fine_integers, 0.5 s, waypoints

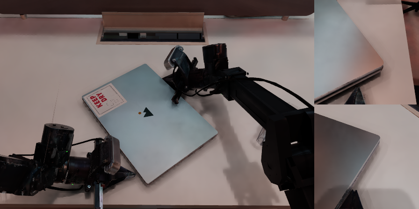R 624 -34 9, 38 81 -45, 91 -42 2, 0. L 320 52 16, 10 -89 -44, -99 -13 3, 0. Camera 72 -10 603, 61 0 -79, -1 -100 0
62405,-3434,913,-19198,-12475,-11983,0,32009,5180,1555,16534,-14294,10053,0

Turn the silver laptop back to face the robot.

62433,-3309,1474,-19146,-12532,-12012,0,32081,5026,1675,16538,-14305,10084,0
